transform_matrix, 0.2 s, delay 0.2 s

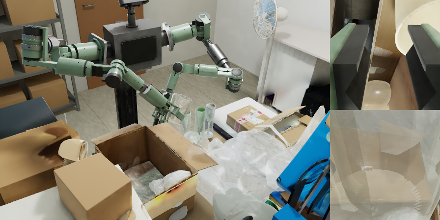R 564 -68 416, 28 63 -72, 90 9 43, 56. L 273 -19 155, 20 -48 -85, 96 25 8, 22. Camera 1492 -620 1188, -73 39 -56, 47 88 0
right matrix: -0.336 0.899 0.280 0.564 0.771 0.092 0.630 -0.068 0.541 0.428 -0.724 0.416; gripper: 0.056
left matrix: -0.173 0.965 0.198 0.273 0.840 0.250 -0.482 -0.019 -0.515 0.083 -0.853 0.155; gripper: 0.022

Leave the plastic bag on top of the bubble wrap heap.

right matrix: -0.346 0.892 0.292 0.570 0.772 0.094 0.629 -0.065 0.533 0.443 -0.721 0.414; gripper: 0.015
left matrix: -0.172 0.964 0.202 0.274 0.836 0.251 -0.488 -0.020 -0.521 0.085 -0.849 0.153; gripper: 0.024
